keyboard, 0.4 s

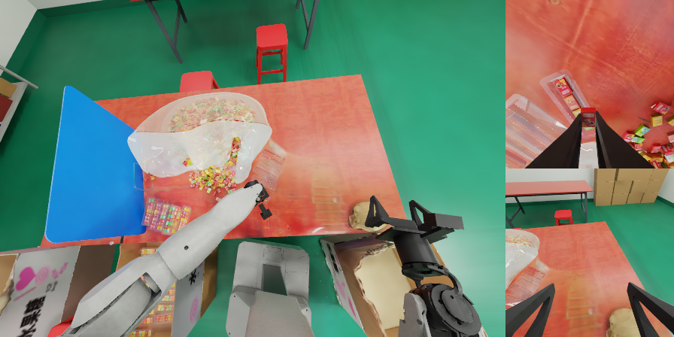R 326 454 42, 13 40 91, 99 0 -14, 89. L -47 786 101, -2 100 3, -86 -1 -51, 15. Base. Head 15 60. Camera 840, -8 95 30, 100 8 0

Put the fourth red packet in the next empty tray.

L> d53 r2 w49 q23 l1 x3
